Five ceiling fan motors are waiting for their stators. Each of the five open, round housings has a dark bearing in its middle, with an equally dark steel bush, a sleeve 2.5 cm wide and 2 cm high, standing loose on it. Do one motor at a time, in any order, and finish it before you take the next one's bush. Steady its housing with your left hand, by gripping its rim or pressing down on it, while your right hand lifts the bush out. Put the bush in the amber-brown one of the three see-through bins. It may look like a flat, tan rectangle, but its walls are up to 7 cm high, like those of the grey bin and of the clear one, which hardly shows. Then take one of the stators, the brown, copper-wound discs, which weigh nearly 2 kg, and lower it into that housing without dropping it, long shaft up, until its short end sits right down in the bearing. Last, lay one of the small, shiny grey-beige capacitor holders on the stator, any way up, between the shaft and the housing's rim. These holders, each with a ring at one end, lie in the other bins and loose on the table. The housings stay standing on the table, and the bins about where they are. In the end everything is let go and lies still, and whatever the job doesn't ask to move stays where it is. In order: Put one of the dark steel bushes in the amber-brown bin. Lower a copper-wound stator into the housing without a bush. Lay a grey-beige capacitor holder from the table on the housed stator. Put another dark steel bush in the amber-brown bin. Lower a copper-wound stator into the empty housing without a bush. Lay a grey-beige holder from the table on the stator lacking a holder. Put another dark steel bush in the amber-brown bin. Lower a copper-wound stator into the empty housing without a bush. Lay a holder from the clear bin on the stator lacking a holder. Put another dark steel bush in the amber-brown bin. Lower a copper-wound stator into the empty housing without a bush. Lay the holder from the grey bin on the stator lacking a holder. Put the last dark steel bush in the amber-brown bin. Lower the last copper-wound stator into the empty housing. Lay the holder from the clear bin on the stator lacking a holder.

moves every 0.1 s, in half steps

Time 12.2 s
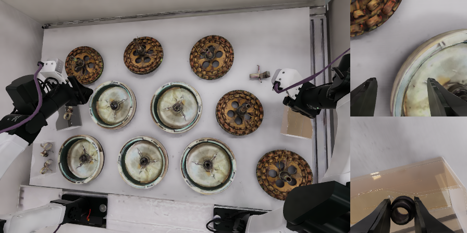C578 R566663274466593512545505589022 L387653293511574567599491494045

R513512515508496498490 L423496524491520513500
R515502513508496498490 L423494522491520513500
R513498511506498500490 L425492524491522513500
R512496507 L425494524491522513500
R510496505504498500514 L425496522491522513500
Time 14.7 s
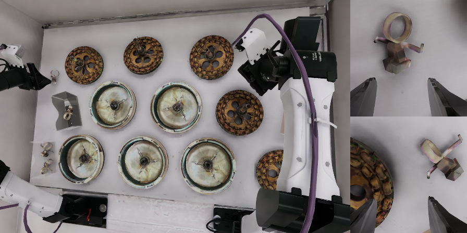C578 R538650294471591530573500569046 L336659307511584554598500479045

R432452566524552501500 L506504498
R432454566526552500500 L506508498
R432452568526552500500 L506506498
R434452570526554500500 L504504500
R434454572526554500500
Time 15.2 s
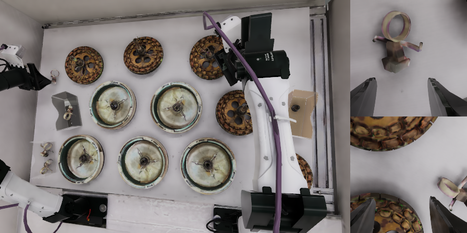C578 R521648303483589543588495547049 L336659307512584553598500478045

R434456578526556500500
R439460584528554500500
R460468566524544501500
R467470558520538499500
R475466554520532499500
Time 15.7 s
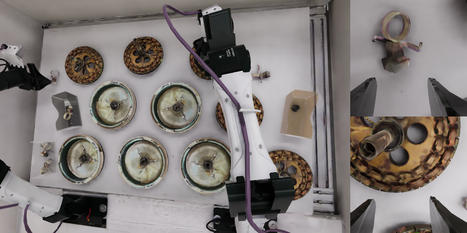C578 R509647311494586551596491527049 L336659307512584553598500478045

R471462556520528501500
R476466541516522501500
R476470531512516501500
R482472527510512499500
R486472527510510499500
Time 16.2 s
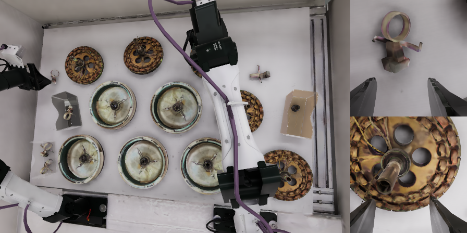C578 R505646316499584554598489519049 L336659307512584553598500478045

R485472525510508499500
R487474521510506499500
R485474521510506501500
R483472521510504501500
R487472523512504501500
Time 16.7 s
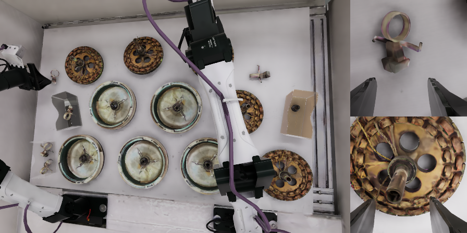C578 R503646318499584554598489519049 L336659307512584553598500478045

R491472519512504501500
R495474514510506499500
R497474514510506499500
R497474516510506501500
R495474516512506501500
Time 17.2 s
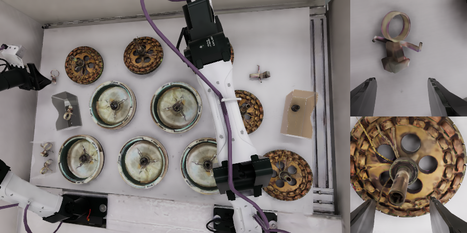C578 R502645318499584555598489519049 L336659307512584553598500478045

R495474516510504501500
R497480512508502502500
R497482512508502502500
R500494506
hold
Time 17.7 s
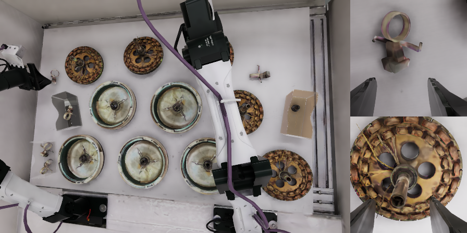C578 R502643320500582558598488516049 L336659307512584553598500478045

hold
hold
hold
R502502496
R502504494
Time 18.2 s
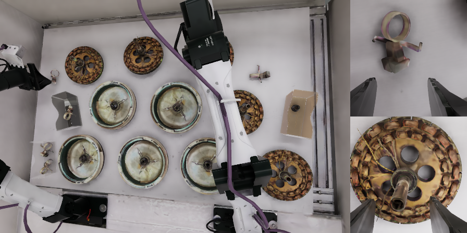C578 R502642321500581559598488516049 L336659307512584553598500478045

R502502494
R502500496
R500492498
R500490500
R500490500
R500492500
R502496498
R502504498
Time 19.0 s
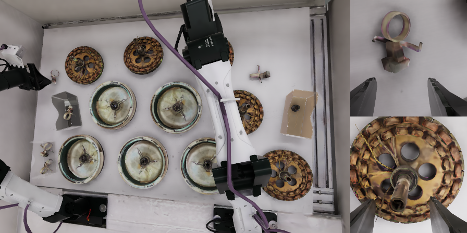C578 R502645320500582557598488516049 L336659307512584553598500478046

R504512496502500498500
R504516502
R502516508506502498500
R503504512508502498500
R503502514510502497500
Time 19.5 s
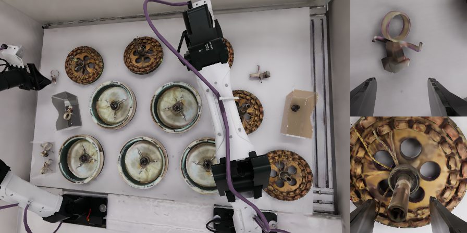C578 R502651319501583556598488516049 L336659307512584553598500478046

R501502514508502498500
R501506512506502498500
R499500510
R498506508
R498514506
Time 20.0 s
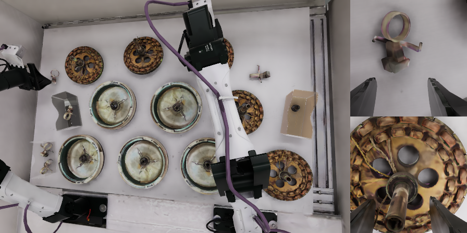C578 R503651321502581558598487515049 L336659307512584553598500478046

R498516506
R498516504
R498516504
R498518504
R500518502
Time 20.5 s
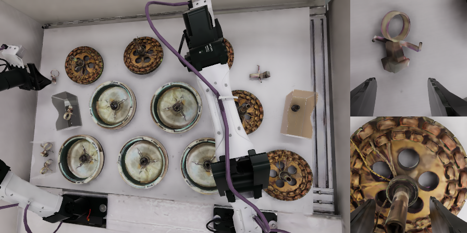C578 R503652321502581559598487515049 L336659307512584553598500478046

R500516500
R500516500
R500516500
R500516500
R500516500
R500516500
R498514498498498500460
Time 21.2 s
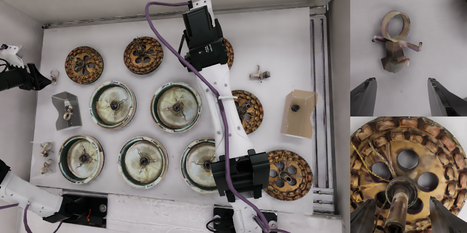C578 R503652322503580559598486514044 L336659307512584553598500478046

R498510500498498500460
R500510498498498500462
R502506500498500500486
R502506500498500500487
R502506500498500500487
R502506500
R502506500
R502506500
R502506500
R502506500
R500506500
R500504500
R500504500
R500504500
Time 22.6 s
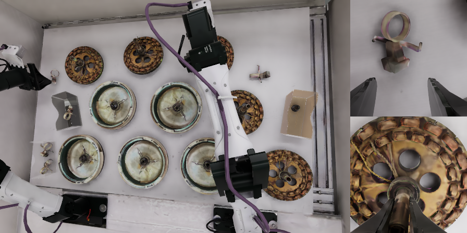C578 R502653322502580559598486514014 L336659307512584553598500478046

R500504500
R500504500
R504504498498498504490
R508504496498498508490
R512498495499498516490
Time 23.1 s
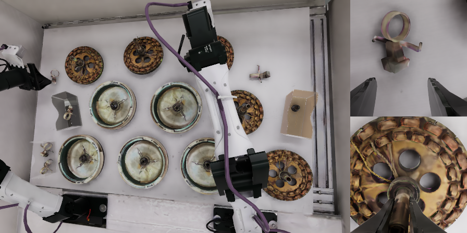C578 R502653322502581559598487515014 L336659307512584553598500478046

R516492493499498524490
R514456503509498525490
R511422513519498525490
R505420514521498519490
R499416514523500513490
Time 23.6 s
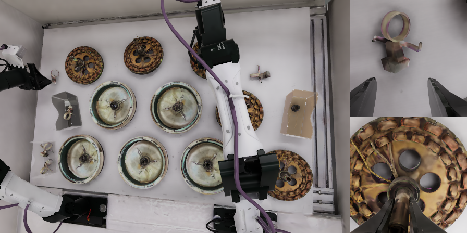C578 R505652322493581558599497516014 L336659307512584553598500478046

R497418514523500511490
R497418514523500509490
R499418516523502509490
R499418516523502509490
R497418516523502509490
R499416516523502509490
R497418516522502507490
R497418514522502507490
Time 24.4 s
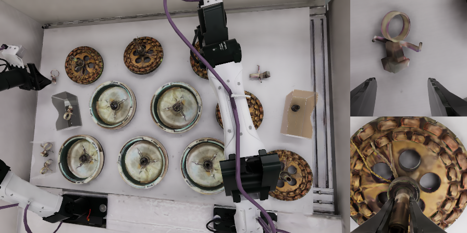C578 R505652322492581558599499515014 L336659307512584553598500478046

R497426510518500505490
R496436506514500503490
R498440502510500501490
R498440498506500502490
R500432494504500500490
R499426488
R499412484502498500490
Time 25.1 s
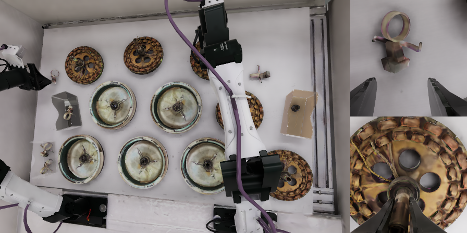C578 R505652321492582557599500514014 L336659307512584553598500478046

R501400482502498500490
R501388476500498500490
R501376482506498500490
R500364498516498501490
R499352512526498502490
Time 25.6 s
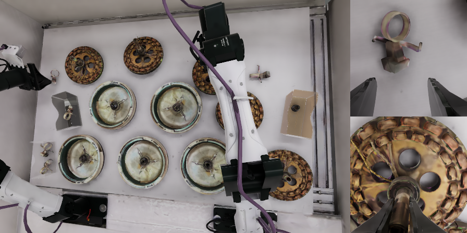C578 R507651310494591540599500514014 L336659307512584553598500478046

R496360526532498502490
R497364516528498502490
R500366502522498501490
R501362480518498501490
R502364464514500501490
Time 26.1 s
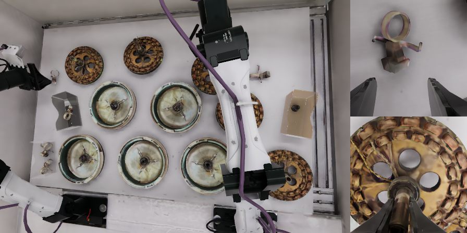C578 R507642308494591541599500514014 L336659307512584553598500478046

R494372460514506501490
R487364455516512503490
R486360469522510503490
R489358485530508502490
R490354497534502502490
